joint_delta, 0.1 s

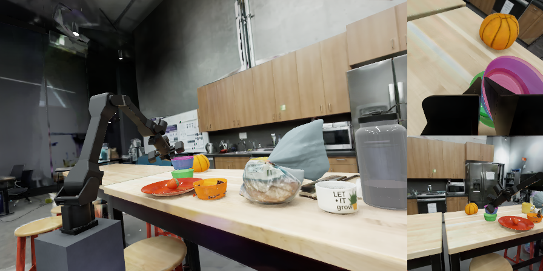R joints 9 114 80 -7 -1 -18, 540 92 111, 75 14 -64, 36 -90 23, 3. Camera -300 -549 191, 89 46 3, 46 -88 -11

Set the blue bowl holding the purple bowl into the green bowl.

R509508513487506476497
